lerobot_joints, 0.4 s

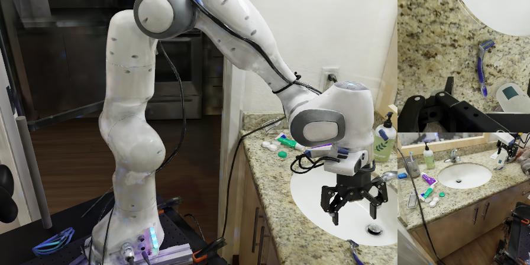R joints -5 6 -40 -134 -4 150 79, 384 -408 108, 6 -19 -98, 85 -51 15, 88. Camera -323 -759 733, 50 72 -48, 82 -57 0
{"j1.pos": -5.2, "j2.pos": 6.3, "j3.pos": -40.2, "j4.pos": -133.7, "j5.pos": -4.1, "j6.pos": 149.6, "j7.pos": 78.7, "grip.pos": 100}

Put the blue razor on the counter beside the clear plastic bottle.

{"done": true}
